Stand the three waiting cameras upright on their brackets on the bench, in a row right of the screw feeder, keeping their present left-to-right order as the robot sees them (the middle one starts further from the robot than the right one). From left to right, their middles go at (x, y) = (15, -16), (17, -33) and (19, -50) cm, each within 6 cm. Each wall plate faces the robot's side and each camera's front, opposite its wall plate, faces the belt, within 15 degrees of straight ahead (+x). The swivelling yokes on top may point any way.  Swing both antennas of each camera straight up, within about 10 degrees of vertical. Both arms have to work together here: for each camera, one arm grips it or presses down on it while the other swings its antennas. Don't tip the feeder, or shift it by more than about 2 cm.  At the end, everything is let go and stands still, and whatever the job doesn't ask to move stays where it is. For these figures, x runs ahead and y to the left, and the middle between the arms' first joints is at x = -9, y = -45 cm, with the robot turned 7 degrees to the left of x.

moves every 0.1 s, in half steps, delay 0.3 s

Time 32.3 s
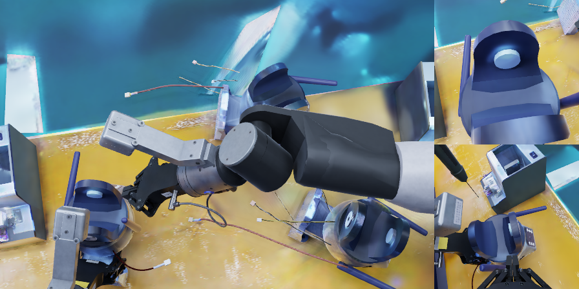C575 R465707291433574498530529591000e588666280 L451740268508585552599500486060e430674155

R459538559494526491500
R456566542502512500500
R455582529508498510500
R454608515511490515500
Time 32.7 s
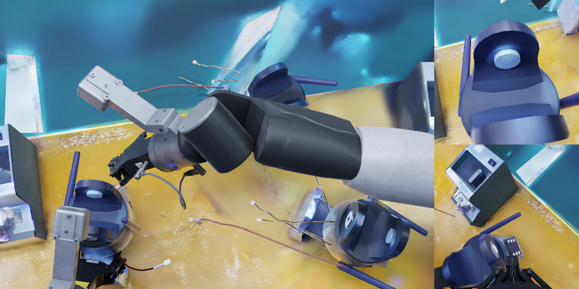C575 R458711302441581506553533578000e576665281 L451740268508585552599500486060e430674155

R449618518513488515500
R448608505509492508500
R448592505503496503500
R459550501
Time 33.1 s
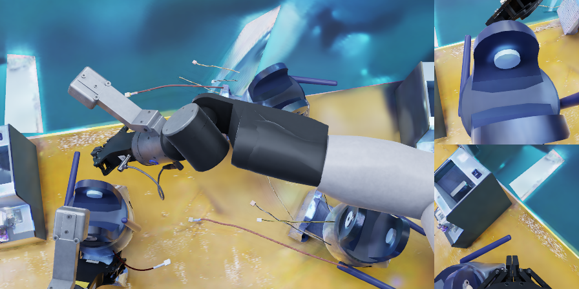C575 R447728307432572510545532583000e568668278 L451740268508585552599500486060e430674155

R479524504
R493482503496502499500
R500454498491502502500
R500422492481502504500
